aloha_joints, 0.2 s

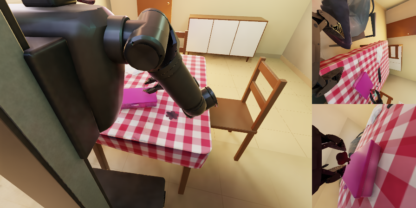R joints -18 -32 20 -76 -179 25 -66, 458 -112 100, 15 88 -46, -92 -5 -40, 49. L joints 33 7 59 -140 1 45 -78, 267 429 202, 74 -35 -57, -40 -91 4, 92. Camera -355 -292 631, 77 10 -63, 13 -99 0
[0.576, 0.121, 1.037, -2.447, 0.022, 0.787, -1.358, 1.00, -0.316, -0.564, 0.347, -1.322, -3.127, 0.444, -1.156, 0.53]

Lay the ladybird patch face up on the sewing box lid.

[0.576, 0.121, 1.037, -2.447, 0.022, 0.787, -1.358, 1.00, -0.249, -0.484, 0.218, -1.391, -3.123, 0.248, -1.239, 0.52]
